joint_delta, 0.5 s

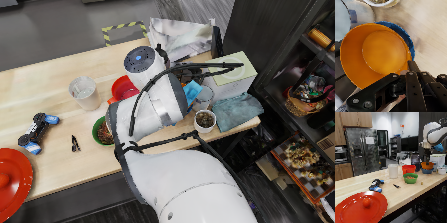R joints -8 -26 3 -143 -14 126 -29, 440 -76 107, 13 -23 -96, -50 82 -26, 1. Camera 96 49 773, 43 -16 -89, -33 -94 1

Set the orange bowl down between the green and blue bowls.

R538415523494533414520499
